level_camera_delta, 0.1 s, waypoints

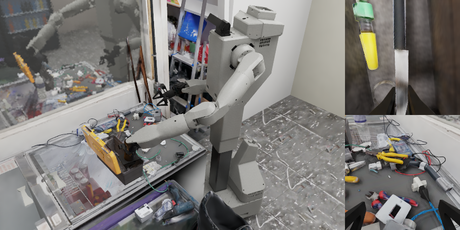R -118 1159 1869, -88 34 -33, -35 0 94, 89. L -262 1244 1287, -20 96 18, 84 8 54, 16. Camera 1307, 0 56 83, 100 0 0

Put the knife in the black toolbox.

R500502501500500500499 L499520500500499501484
